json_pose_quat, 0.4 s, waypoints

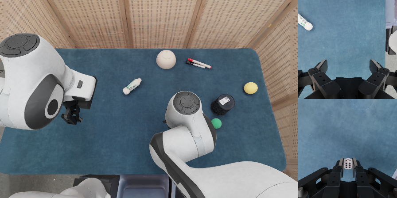R 328 -77 134, 2 -2 -100, -90 -43 -1, 17. L 322 261 296, -4 0 -100, -100 -1 4, 85. Camera 167 7 873, 35 4 -94, 12 -99 0
{"right": {"position": [0.328, -0.077, 0.134], "rotation": [0.004, 0.846, -0.532, 0.013], "gripper": 0.017}, "left": {"position": [0.322, 0.261, 0.296], "rotation": [0.014, 0.710, -0.704, -0.016], "gripper": 0.085}}

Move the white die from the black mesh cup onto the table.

{"right": {"position": [0.275, 0.033, 0.072], "rotation": [0.000, 0.843, -0.538, -0.001], "gripper": 0.000}}
